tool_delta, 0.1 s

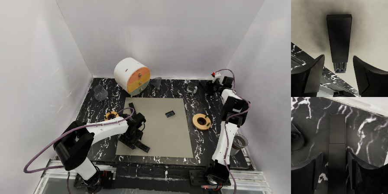R 490 794 716, -28 48 83, 95 2 31, 50. L -81 787 269, -7 100 5, 50 -1 86, 56. Camera 817, -2 78 62, 100 3 0

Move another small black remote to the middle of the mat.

R513501494499502498501 L500501512501500500499
